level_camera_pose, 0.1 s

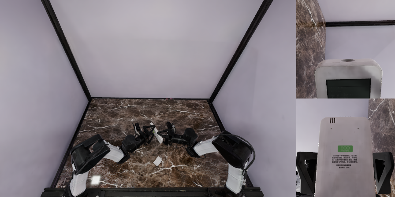R 86 731 383, -98 0 18, 0 100 0, 55. L 52 729 415, 77 -1 64, -1 -100 0, 94. Camera 874, 2 72 69, 100 -3 0
R522683346402500518500600500055 L513682354577499564499400500094

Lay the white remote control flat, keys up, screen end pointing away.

R522683346402500518500600500044 L513682354577499564499400500054
